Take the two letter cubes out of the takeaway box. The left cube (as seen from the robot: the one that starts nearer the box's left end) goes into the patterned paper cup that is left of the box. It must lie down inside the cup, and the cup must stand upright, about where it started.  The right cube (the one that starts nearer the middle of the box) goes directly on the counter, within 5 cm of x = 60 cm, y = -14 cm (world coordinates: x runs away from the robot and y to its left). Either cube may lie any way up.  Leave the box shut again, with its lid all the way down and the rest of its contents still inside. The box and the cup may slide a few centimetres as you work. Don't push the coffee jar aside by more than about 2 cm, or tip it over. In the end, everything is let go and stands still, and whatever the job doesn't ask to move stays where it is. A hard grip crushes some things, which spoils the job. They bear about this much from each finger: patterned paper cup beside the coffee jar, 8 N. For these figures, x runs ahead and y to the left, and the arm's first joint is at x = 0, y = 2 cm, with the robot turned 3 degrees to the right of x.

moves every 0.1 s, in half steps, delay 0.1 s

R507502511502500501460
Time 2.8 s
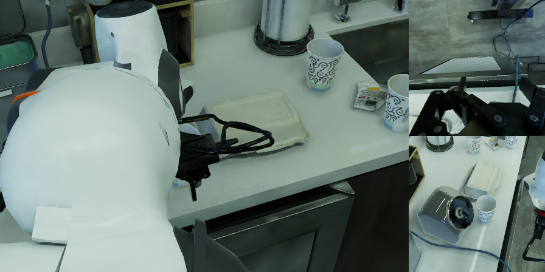C543 R483672395511599494404509472088e480569285

R515502519507500502460
R533506543514498507460
R550508564523498509460
R552510563521496509460
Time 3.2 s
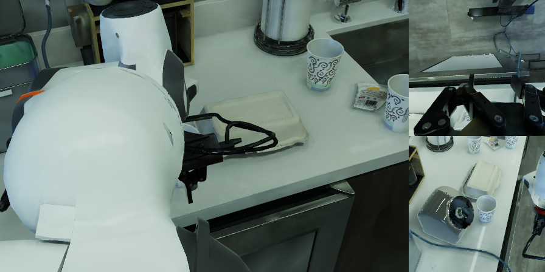C543 R485672398510599498404509472060e481568285

R556512569523496511460
R557512573524496513460
R559512580526496514466
R563512583528496514476
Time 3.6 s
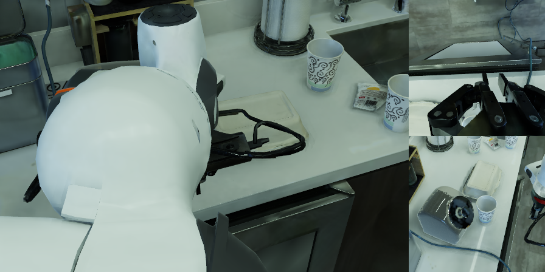C543 R491674406506600508404508472024e482568288

R566512587528496512486
R567512589528496512500
R567510591528496512500
R566510593529496509500
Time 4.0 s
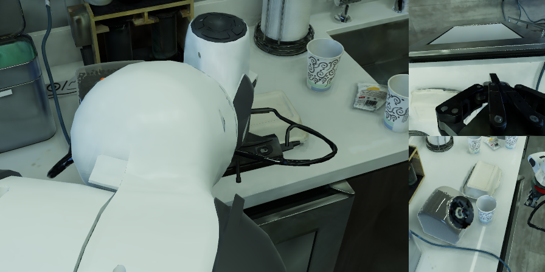C543 R501675418498597523404504472000e483568295

R564510594529496509500
R564510594529494509500
R564510596529494508500
R568510595529496508500
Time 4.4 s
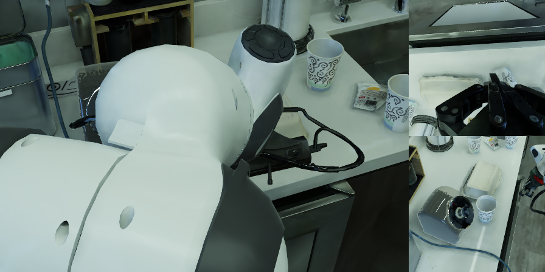C543 R510677429490593536404501472000e484569304

R571510596528496506500
R573510598530496505500
R570510594528496504500
R555508573520496499500
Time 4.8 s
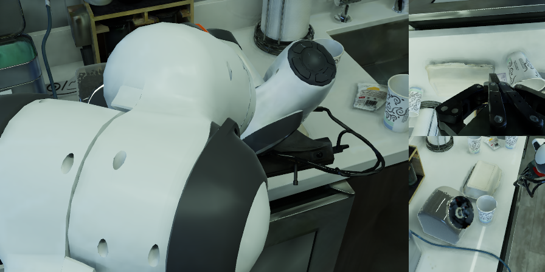C543 R518678440484587547404498471000e482571314

R550508564516496500500
R542504556515496503500
R537502551515496504500
R534500545514494505500
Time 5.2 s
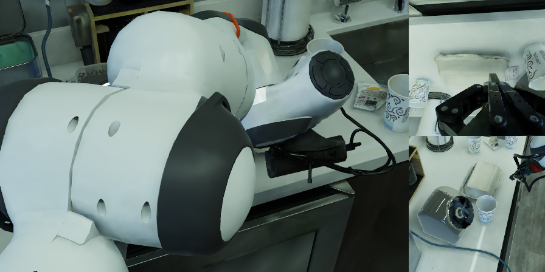C543 R525680450483581556404500471000e481575325

R528500540511494503500
R523500536509496504500
R517498527509496502500
R514498523509496502500
